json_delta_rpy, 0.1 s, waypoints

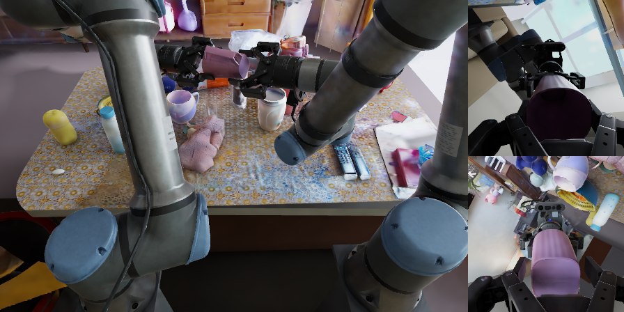R 440 19 280, 47 87 -14, -80 35 -49, 77. L 465 66 276, -46 -87 14, 80 -34 49, 73. Camera -219 33 657, 68 -1 -73, -2 -100 -1

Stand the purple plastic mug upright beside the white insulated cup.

{"right": {"position": {"x": -11.8, "y": -26.4, "z": 6.5}, "rotation": {"roll": -0.4, "pitch": 0.3, "yaw": 0.1}, "grip": 0.93}, "left": {"position": {"x": 1.1, "y": 1.2, "z": -0.5}, "rotation": {"roll": 0.4, "pitch": -0.2, "yaw": 0.0}, "grip": 0.37}}
